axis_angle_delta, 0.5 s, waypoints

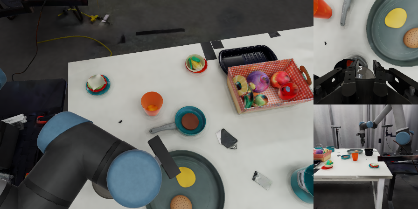R 507 -129 134, -7 18 -98, 47 -86 -19, 34. Camera 553 -218 708, 3 45 -89, 100 -7 0

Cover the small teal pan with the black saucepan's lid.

position: -8.3 -2.4 1.6; rotation: 0.31 0.11 -0.95 13.7
